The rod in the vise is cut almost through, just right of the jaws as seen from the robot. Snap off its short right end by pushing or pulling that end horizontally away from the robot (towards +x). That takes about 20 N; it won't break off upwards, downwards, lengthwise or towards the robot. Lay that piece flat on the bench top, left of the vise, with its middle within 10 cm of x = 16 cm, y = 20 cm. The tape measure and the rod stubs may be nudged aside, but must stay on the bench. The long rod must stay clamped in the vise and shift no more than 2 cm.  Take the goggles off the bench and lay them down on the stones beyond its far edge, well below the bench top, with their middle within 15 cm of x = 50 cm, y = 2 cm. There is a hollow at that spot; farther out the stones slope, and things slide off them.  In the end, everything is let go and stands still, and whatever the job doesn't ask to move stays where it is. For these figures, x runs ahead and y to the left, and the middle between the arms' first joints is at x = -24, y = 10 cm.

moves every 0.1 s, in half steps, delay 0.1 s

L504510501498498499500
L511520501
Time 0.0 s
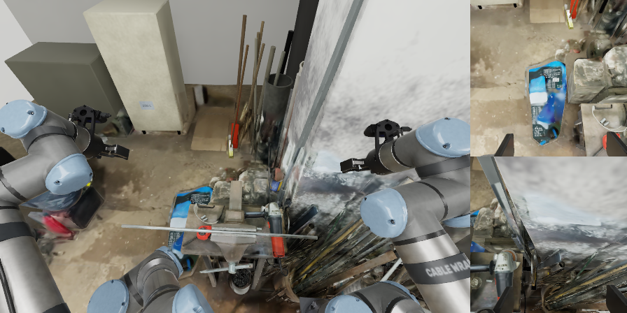C547 R602635358502589545600499498088 L403632370503588547600500494088

L528558505492492494493
L546592509487490491493
L564630511483484488486
L578656514478482485486
L586674516475478483482
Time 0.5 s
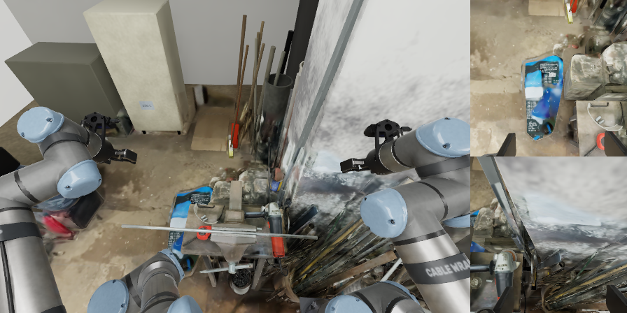C547 R602635358502589545600499498088 L409644371504590542600496499081

L592684514473478484486
L595690516473476482483
L596692513473476482486
L598692513473476482483
L598692513473478482487
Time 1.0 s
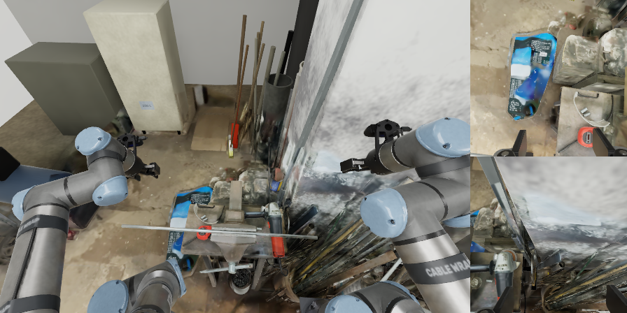C547 R602635358502589545600499498088 L423672374509595530598487512064

L598692513473478482482
L598692513473478482486
L594686514473478484483
L592680512473478484487
L581656511476480485487
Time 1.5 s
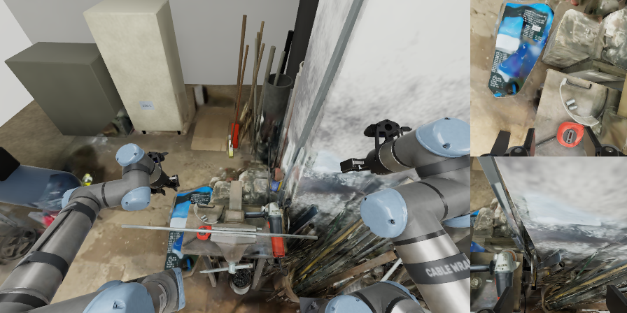C547 R602635358502589545600499498088 L437700377515597518595481526046

L570634508481484488491
L550598504485488491493
L536568504490492494500
L521542501495496495500
L513524501
